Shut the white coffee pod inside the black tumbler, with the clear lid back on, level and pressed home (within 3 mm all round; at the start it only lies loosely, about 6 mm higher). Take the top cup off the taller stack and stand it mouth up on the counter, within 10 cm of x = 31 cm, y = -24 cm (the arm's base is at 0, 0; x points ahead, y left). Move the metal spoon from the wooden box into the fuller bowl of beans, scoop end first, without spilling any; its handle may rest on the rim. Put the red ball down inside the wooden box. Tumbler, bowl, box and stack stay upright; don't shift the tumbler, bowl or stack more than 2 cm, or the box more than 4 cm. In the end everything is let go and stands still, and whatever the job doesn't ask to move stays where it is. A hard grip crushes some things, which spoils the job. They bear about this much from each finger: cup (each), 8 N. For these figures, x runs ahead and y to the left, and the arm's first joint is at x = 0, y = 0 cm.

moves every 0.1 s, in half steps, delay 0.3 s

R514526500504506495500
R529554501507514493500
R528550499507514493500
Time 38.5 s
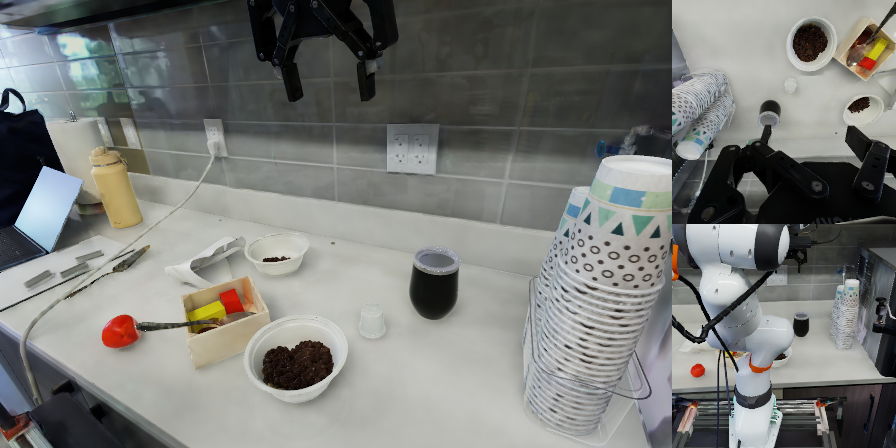C524 R503507344512597520414500551084e409449247

R536562501509520492500
R545566507509524492500
R553576514511528491500
R544560510507522493500
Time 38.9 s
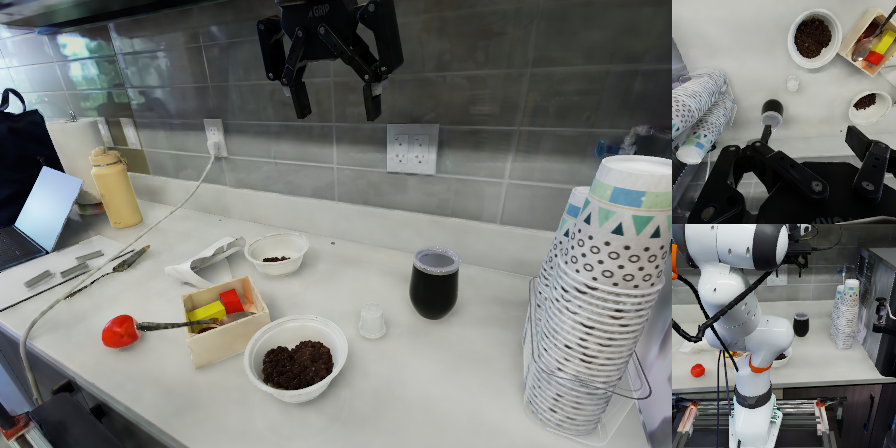C524 R505513345514597522416500555084e409448248

R547560515507524496500
R552560519508528497500
R559566526511532498500
R548554520506524498500
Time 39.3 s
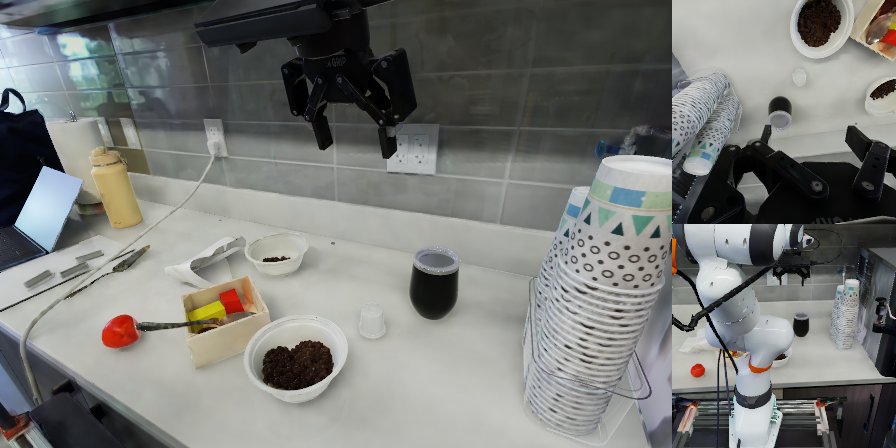C524 R511523347519595524423499563084e410447251

R551556525507528503500
R554556530508532505500
R557556535509534506500
R562562541508538509500
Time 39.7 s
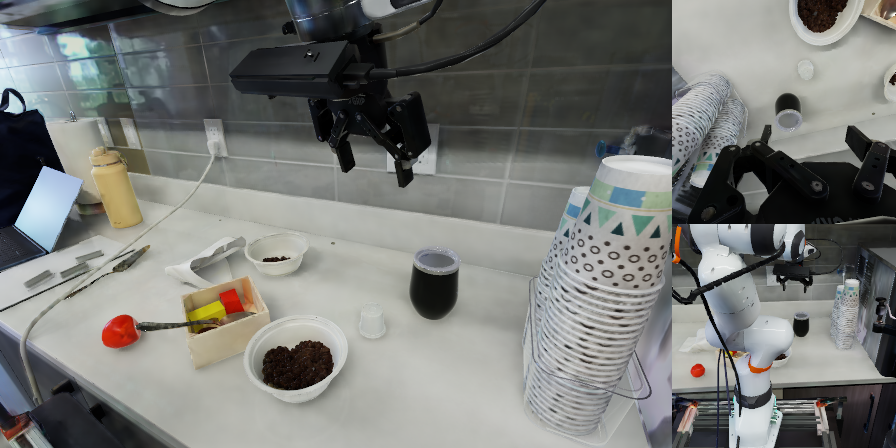C524 R517532350522594525431497572084e415444257

R568562547507540512500
R563550543505536511500
R566552548504538514500
R570554551503542517500
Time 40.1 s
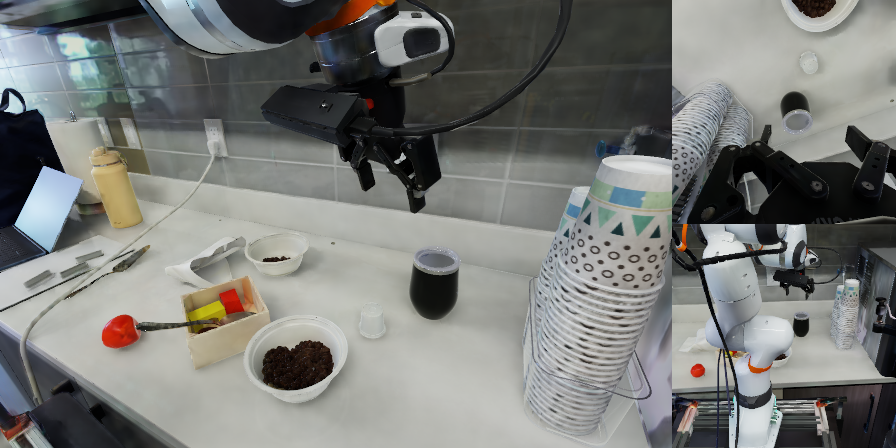C524 R523541353523594525443493582084e422441266

R558540544503536512500
R562544546502538515500
R564548549502542518500
R568552552501548521500
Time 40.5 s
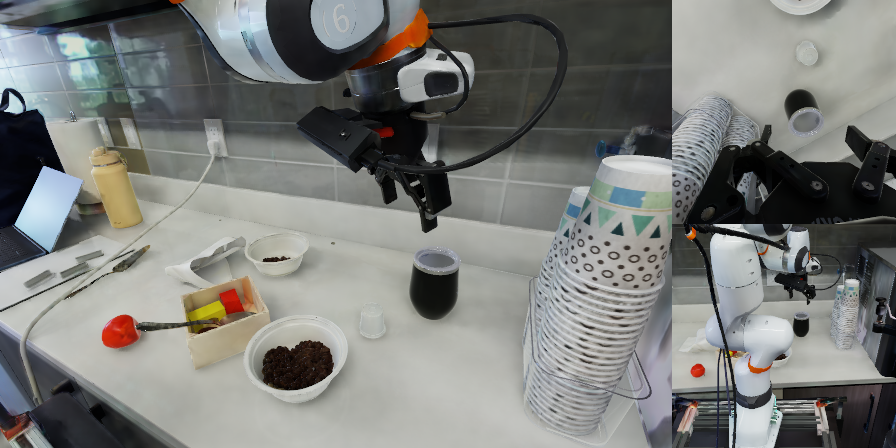C524 R530549358520595522459488591084e432440277

R571558552498550523500
R568560552495550527500
R563556550494548528500
R549538540495536522500
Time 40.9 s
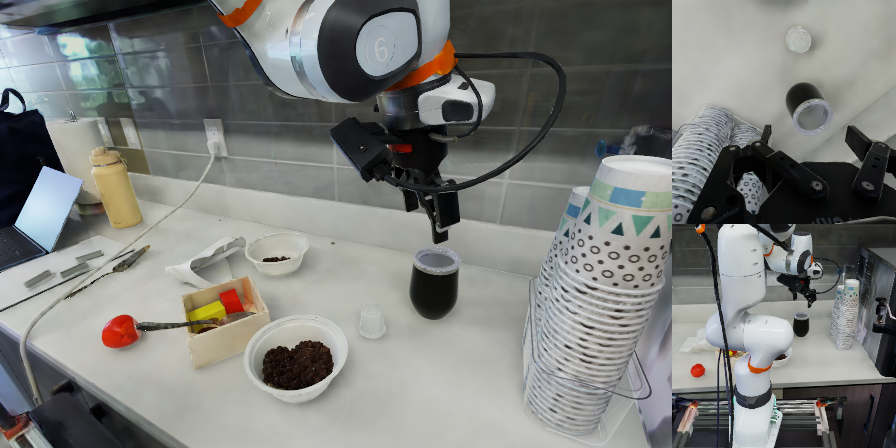C524 R537556363517597519479485597084e441441288

R544532536494534520500
R536526531496532519500
R531522527496530519500
R528518522496526517500
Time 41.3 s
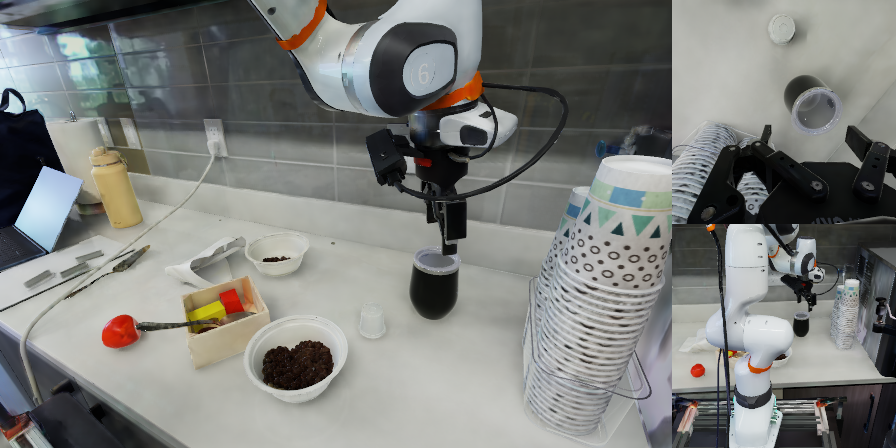C524 R545564369511599513501487599084e452446299

R524516520497522514500
R521514518499520513500
R517512515498518511500
R516512514498518511500
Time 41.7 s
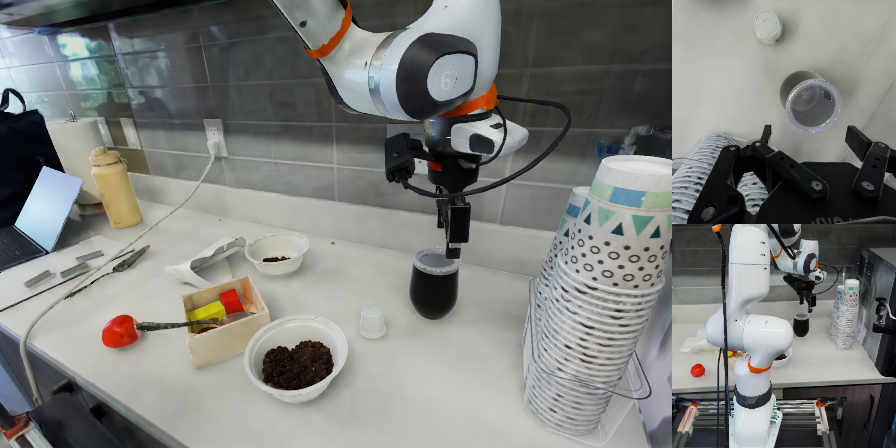C524 R548567371506599510513490599084e457449304

R515510512498516511500
R515510512498516511500
R511504510499512510500
R508500509500508507500
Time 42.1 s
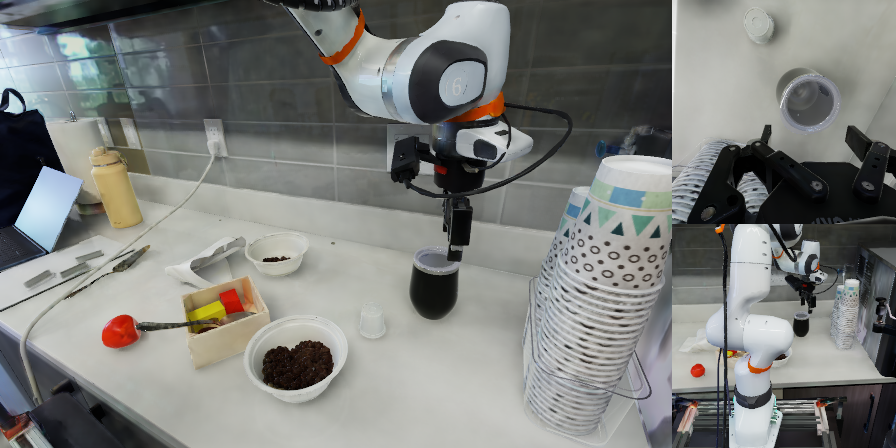C524 R551570373502600507521492597084e461452308

R506498506500506507500
R502496503502506506500
R502494503500506504500
R502494503500506504500
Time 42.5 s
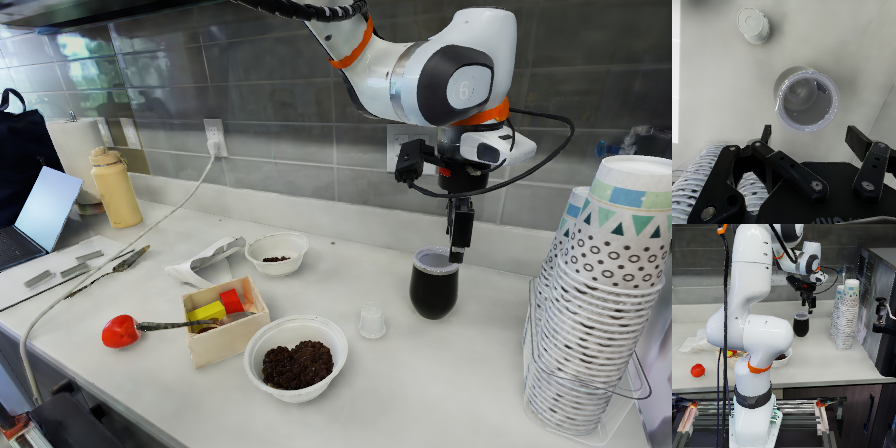C524 R552572374500600506525494597084e463454309

R502496503
hold
hold
hold
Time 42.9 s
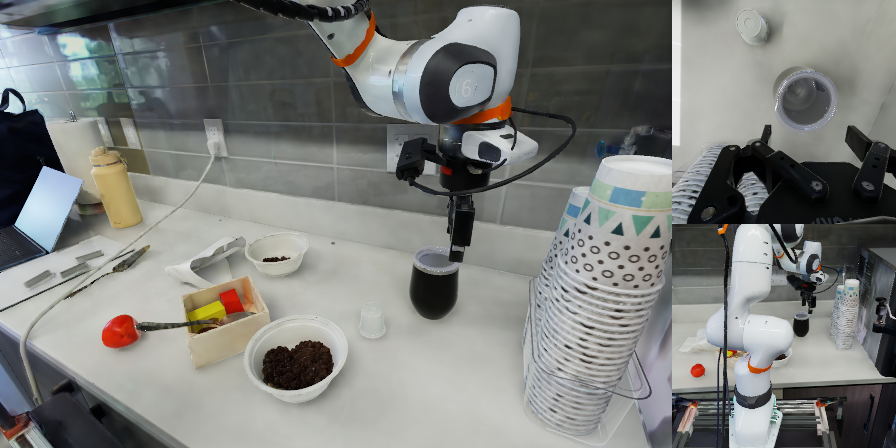C524 R552571374499600507526494596084e463454310

hold
hold
hold
hold
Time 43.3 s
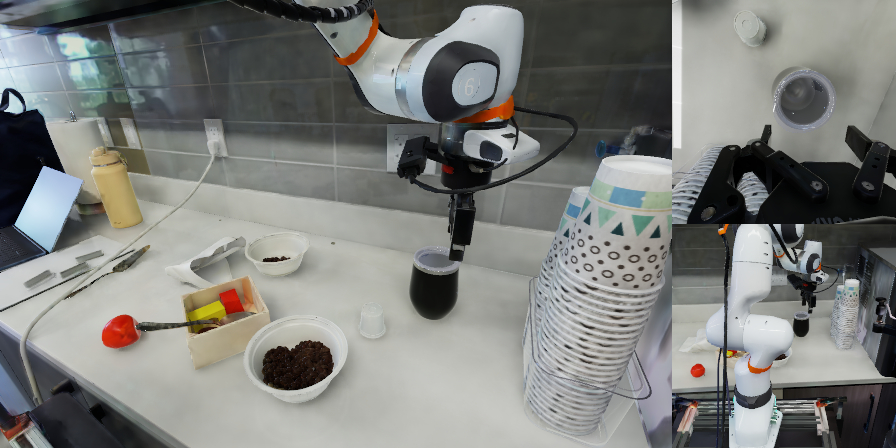C524 R552571375498600507527494596084e463455310

R498500497500506500500
R497502495500514500500
R497504492500528500500
R495508489500540500500
R491512486500546500500
R489514486500550500500
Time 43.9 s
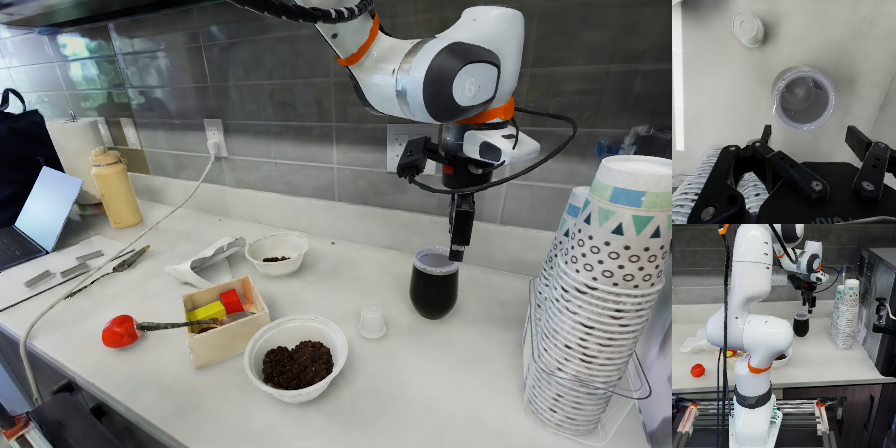C524 R553571374498600507532494595084e463455310

R488518489501548497500
R491520489502546496500
R491534494501532494500
R492544495501520494500
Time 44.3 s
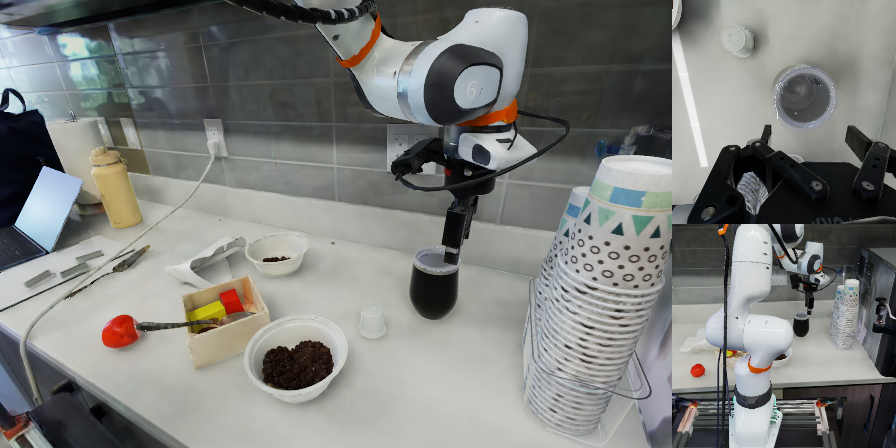C524 R553572372498600506553496585084e463455310

R494540499501510494500
R493530504503504493500
R491516508503502493500
R488506510504500495500
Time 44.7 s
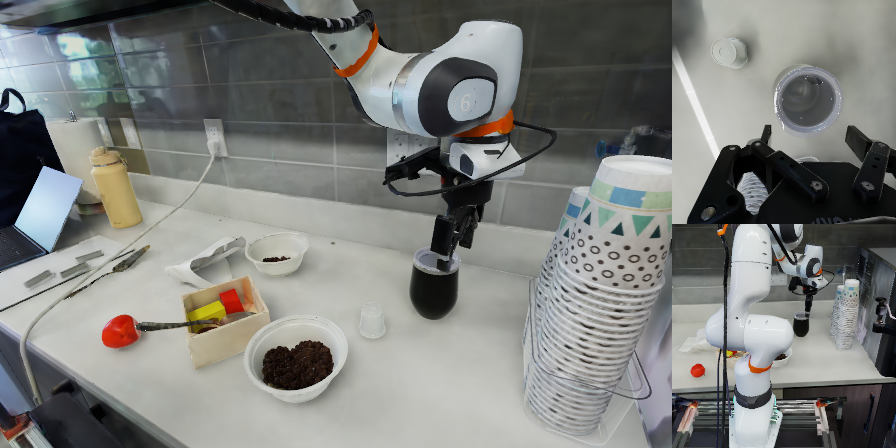C524 R552576371499600505566497575084e463455311

R482500513
R481500515
R479500516
R476500515501500494500
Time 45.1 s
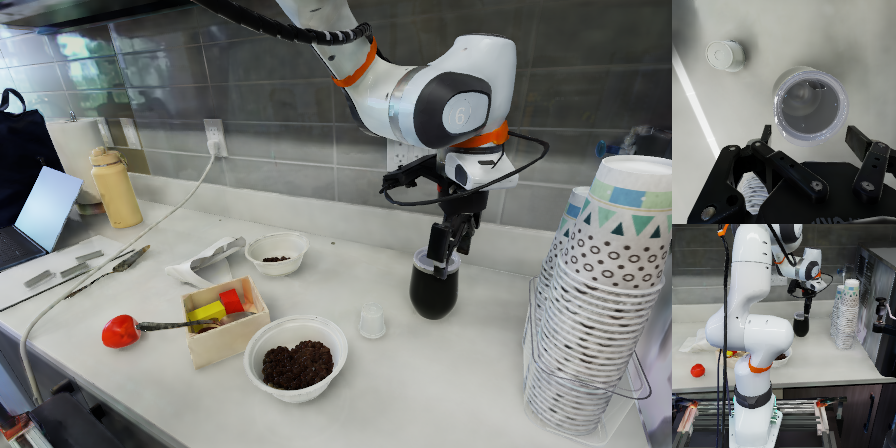C524 R551579372499600505566497575084e463456312

R476500515503500493500
R477500512503500493500
R479498511503500493500
R481496507
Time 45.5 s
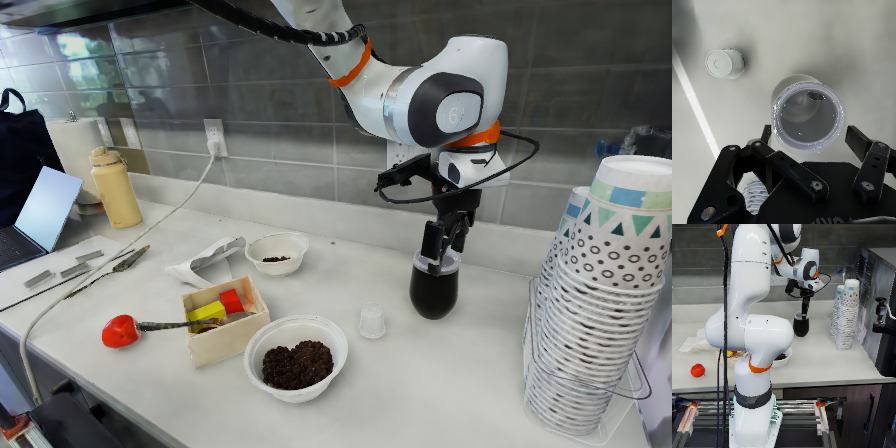C524 R549579374499600506566497575084e463456313

R486496504
R488496500503500493500
R492494498503500493500
R491494496
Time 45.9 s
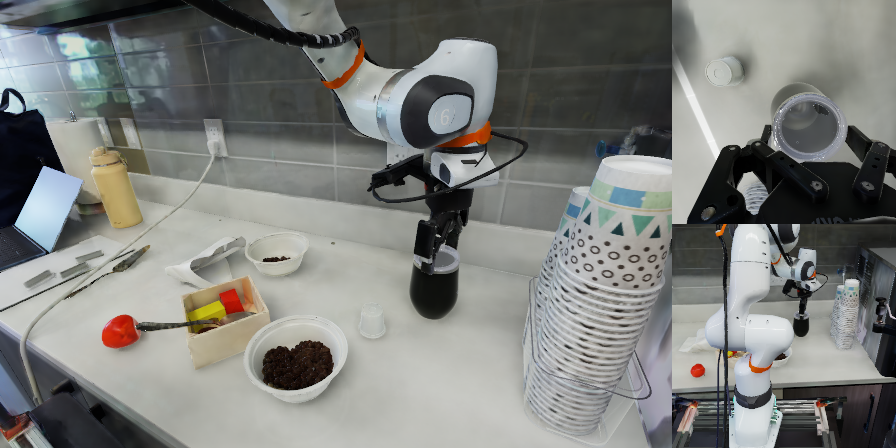C524 R547580376499600506567497574084e462456314

R491494496
R491494496
R491494496
R495496496
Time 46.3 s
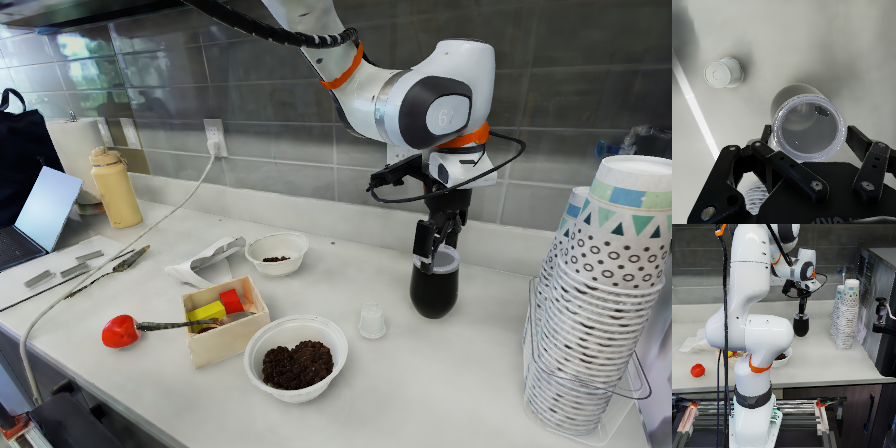C524 R547580377500600506567496574084e462455314

R500498496
R502500496
R505502497
R505502497
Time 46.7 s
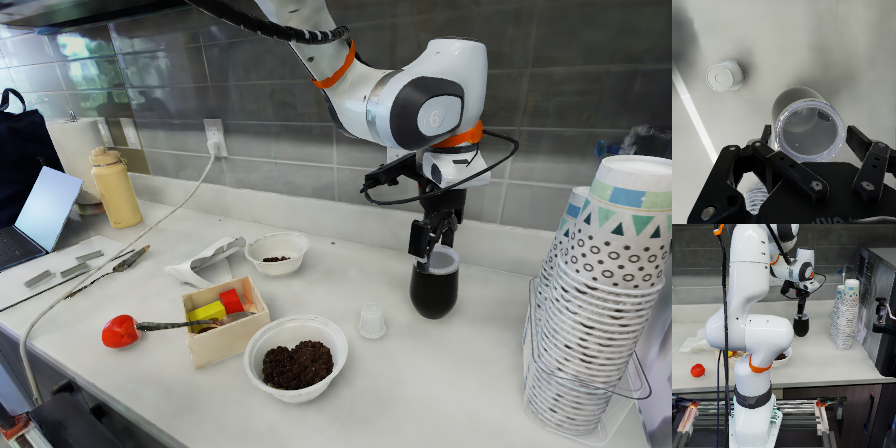C524 R545579377501600508567493574084e460454312

R504502500
R504502500
R503502501
hold
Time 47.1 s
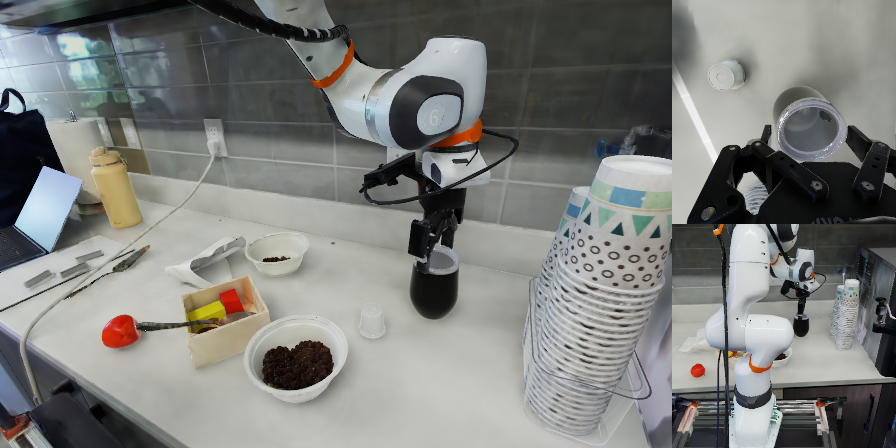C524 R545579376502600507567493574084e460454312

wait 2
R503502501498490501500
R503502501500480500500
R503502501499464498500
R504502502499452498500
R504502502499444498500
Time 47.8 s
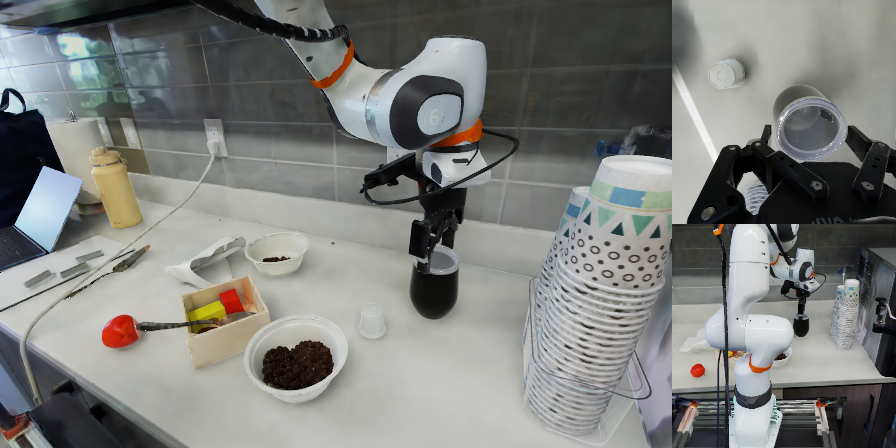C524 R546579376502600507566494574084e460454312

R506502501500442500500
R506502501502456499500
R508500502503472501500
R507500503501484502486
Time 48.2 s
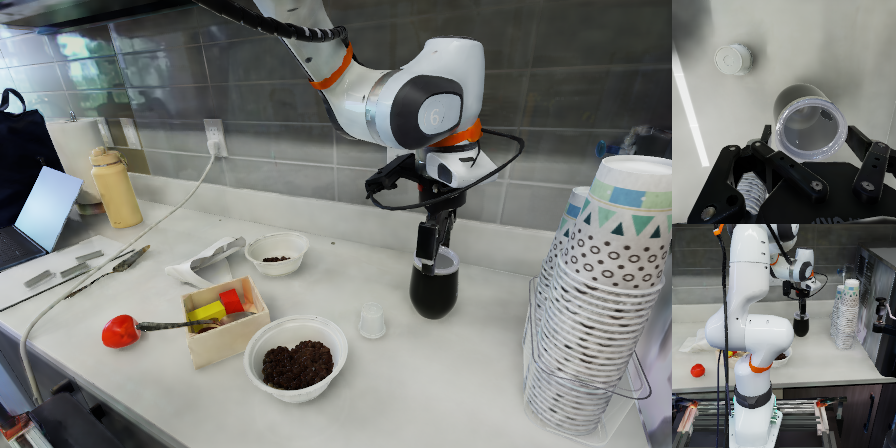C524 R546579376502600506552494585084e460454312

R505500504501490502486
R503500505501492502489
R503500505501492502489
R505500504501494502489
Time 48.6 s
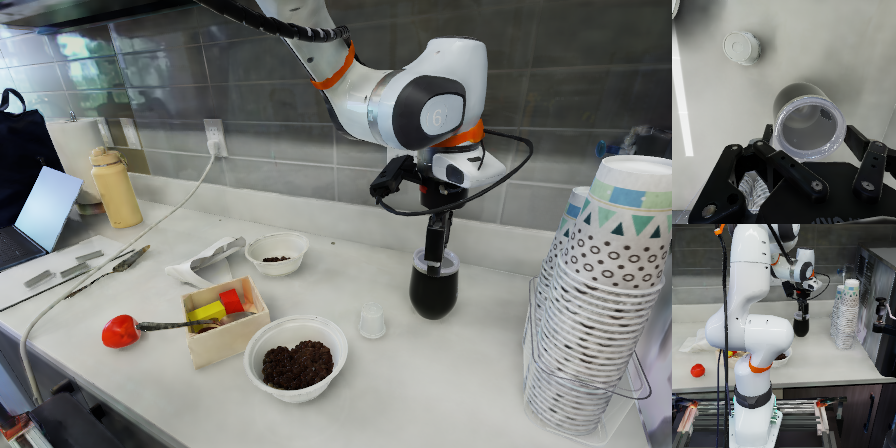C524 R546579375502600506539494592081e461454311

R504502502
hold
hold
hold
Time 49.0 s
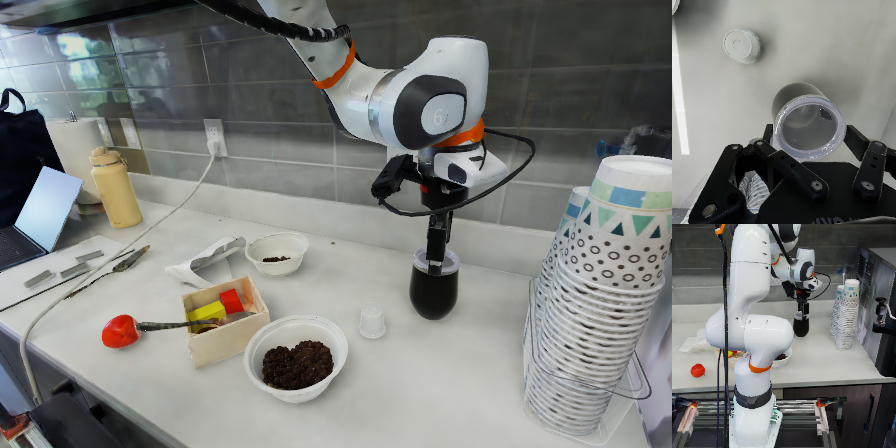C524 R546579376502600507536493593080e461454311

R498486501
R497474499
R497460499
R496448498
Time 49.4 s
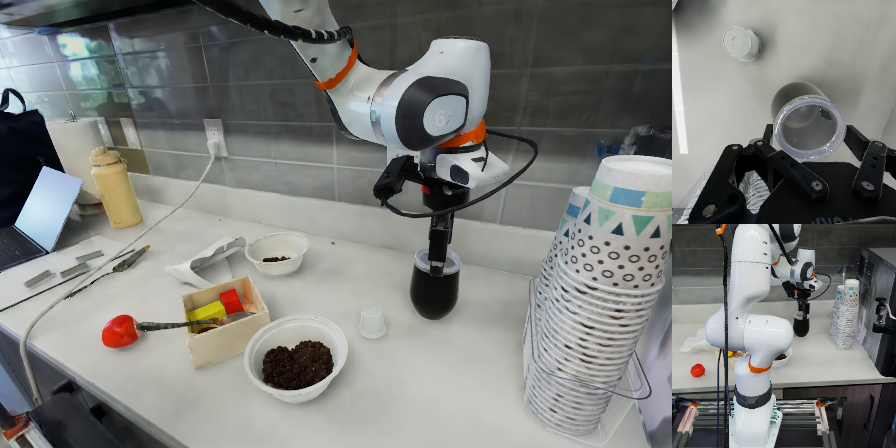C524 R547579376502600507535493593080e462454311

R494454494
R493464493
R493478488
R493488488
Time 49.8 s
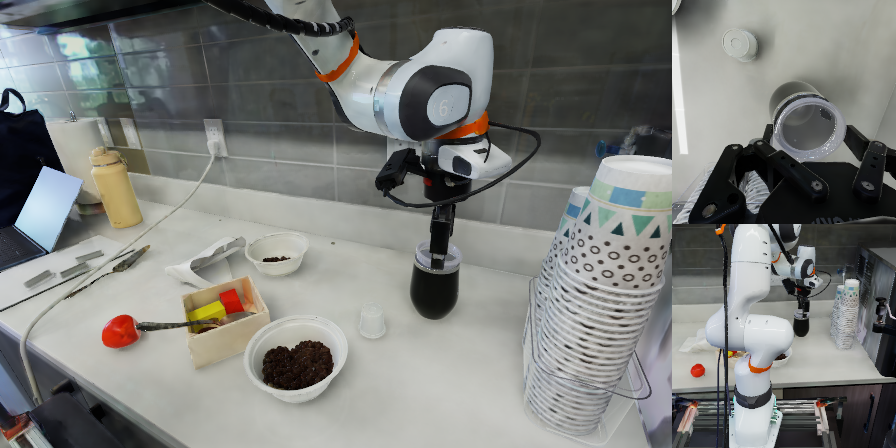C524 R547576377501600507535493593080e461454311

R493490488
R493490488
R493490488
R492492491
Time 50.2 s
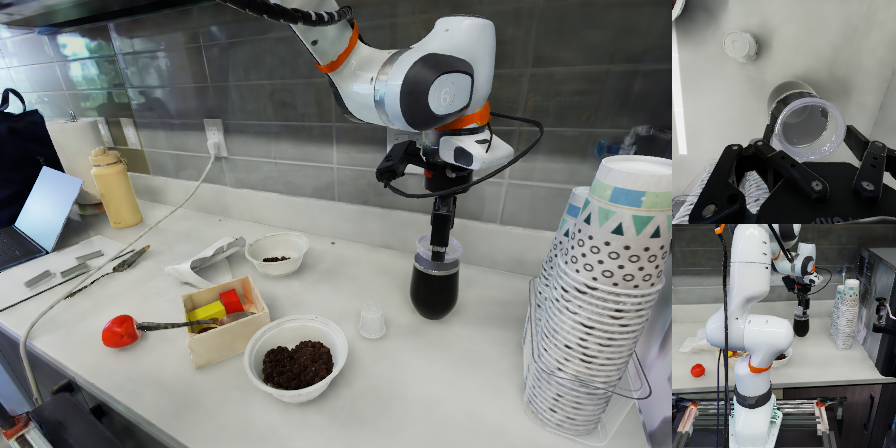C524 R547573377501600507535493593080e461453310

R491494494
R492498495
R493502497
R496502500
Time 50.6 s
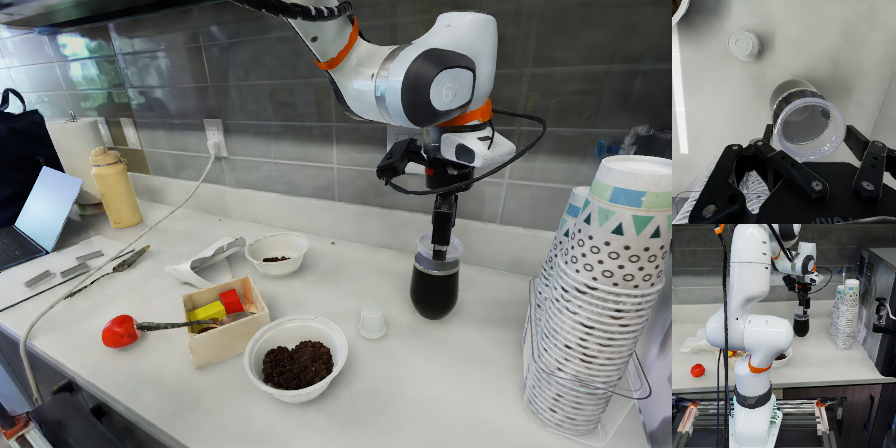C524 R547572376501600507535493594080e460453310

hold
hold
R504502502
R504502502
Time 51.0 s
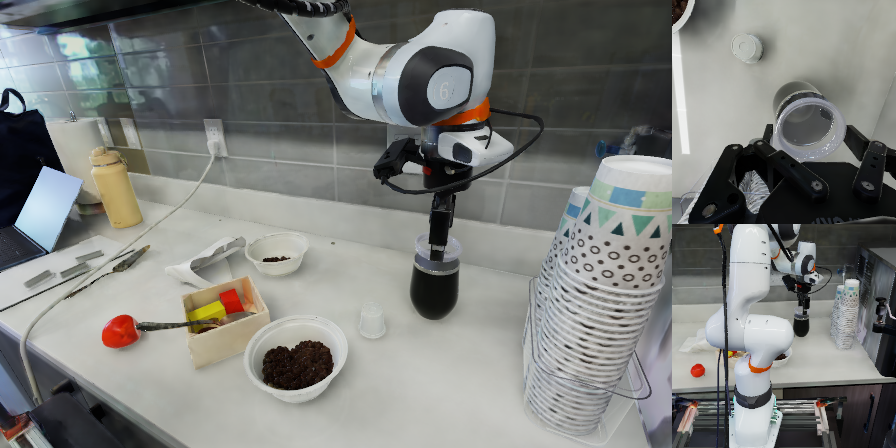C524 R546572376501600506535494593080e459452309

R504502502
R504502502
R504502502
R504502502
R504502502
R484488520498496497490
R465474539497494495490
R467474537497494495490
R452468547497492495490
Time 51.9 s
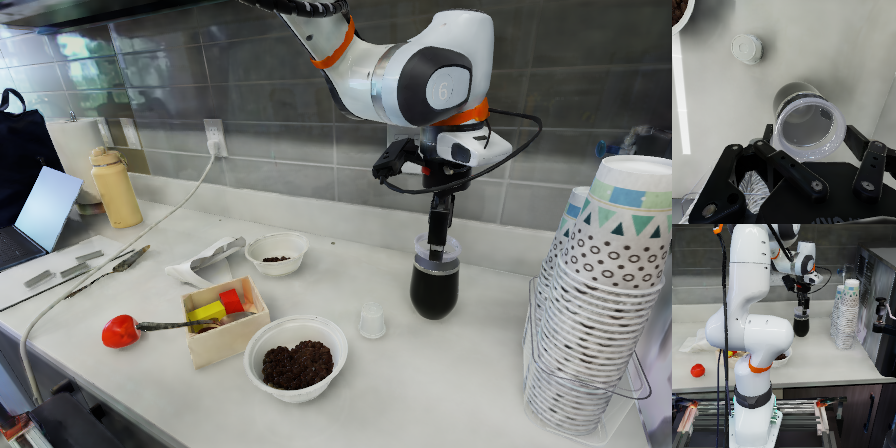C524 R546572376501600506535494593080e459452309

R444468547496492498490
R435466551494492499490
R445474537496494500490
R441488537494492502490
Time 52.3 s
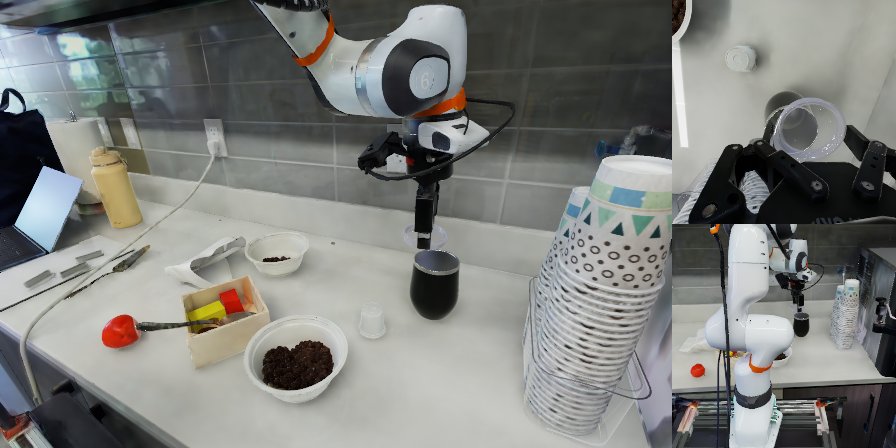C524 R541569382504600505532494595080e456451310

R438500541494492502490
R439508538492492503490
R442534536493490504490
R451558531493490504490
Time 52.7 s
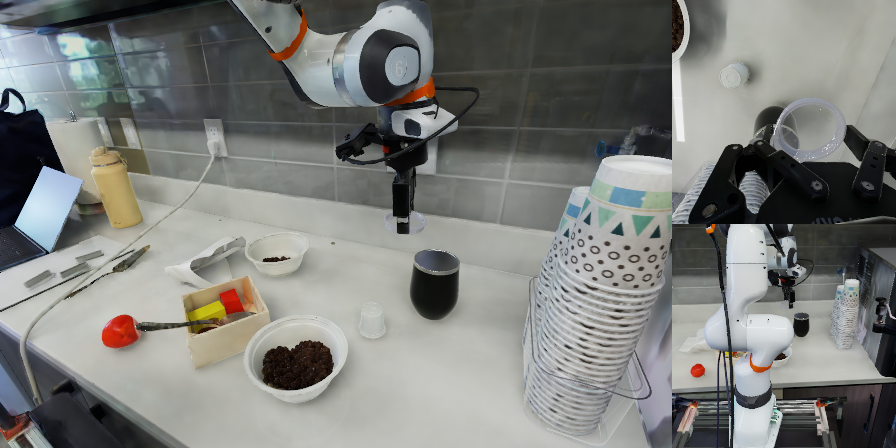C524 R534566389506600504528494596080e453450310

R464570522493490504490
R481588515495490503490
R493598511498490504490
R500606507498488504490
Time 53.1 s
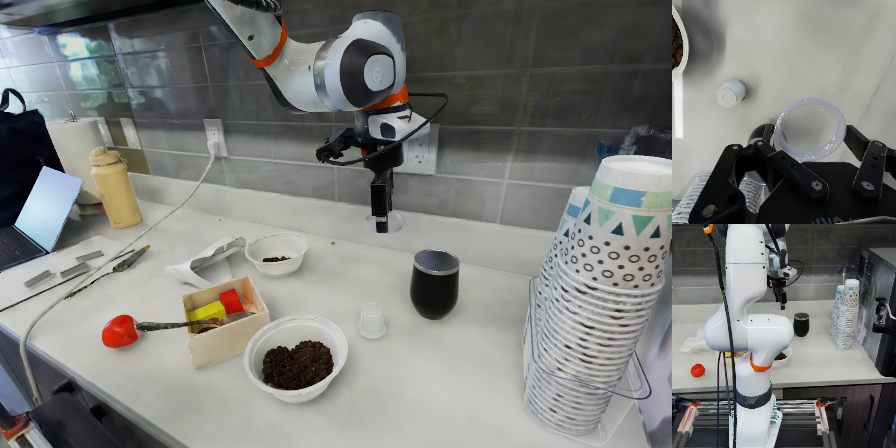C524 R525568395505600502524497597080e452451312

R503582505499488503490
R505580504502486506490
R507576503503486508490
R507574503504486510490
